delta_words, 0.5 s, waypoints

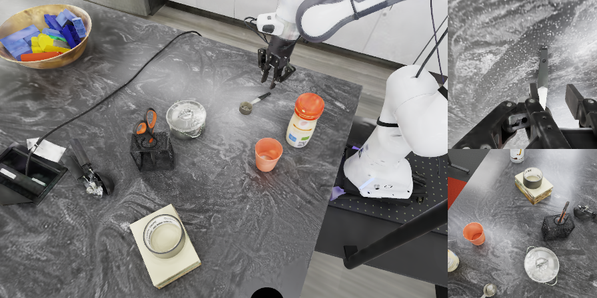R 147 665 687, -17 97 -14, 66 1 -75, 36. Camera 737, 0 84 54, 100 0 0

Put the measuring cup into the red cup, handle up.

R left 16 down 56 near 12 tipnear 2 ccw 1 tipleft 1
